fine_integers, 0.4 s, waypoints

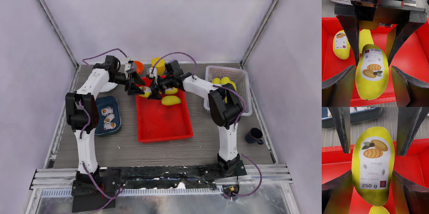R 414 14 139, 12 89 -45, 99 -12 4, 54. L 421 46 181, -14 -96 -25, -99 12 9, 58. Camera -162 21 923, 52 -6 -85, -11 -99 0
41371,1416,13920,-16429,-14916,-10479,5411,42108,4562,18091,13246,-13941,9259,5764

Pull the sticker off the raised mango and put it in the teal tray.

41467,1469,14054,-16269,-15017,-10596,1442,42331,4560,17845,13398,-14058,9336,5812
